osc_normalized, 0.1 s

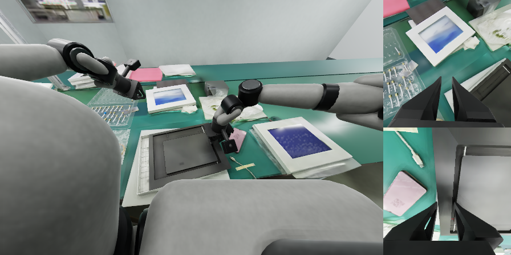R 364 -45 46, 4 -1 -100, -26 97 -2, 35. L 513 282 182, 58 -27 -77, -42 -91 1, 22. Base. Camera 62 60 447, 69 0 -72, 0 -100 0

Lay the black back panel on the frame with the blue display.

[0.002, 0.000, -0.001, 0.000, 0.000, 0.000, 0.86, 0.000, 0.000, 0.000, 0.000, 0.000, 0.000, 0.52, 0.000, 0.000, 0.000]
